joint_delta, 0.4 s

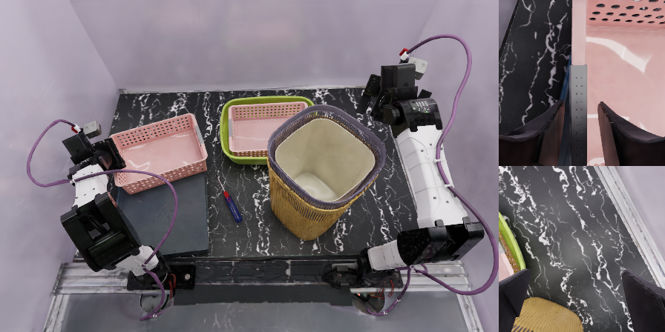R joints 5 82 97 -56 25 21, 363 -332 315, 72 -37 -59, -45 -89 0, 92. L joints 33 84 54 -16 15 3, 342 474 111, 72 14 -68, 33 -93 15, 35. Camera -181 25 951, 51 1 -86, -1 -100 -2

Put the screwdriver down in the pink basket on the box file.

L512478666290540580501
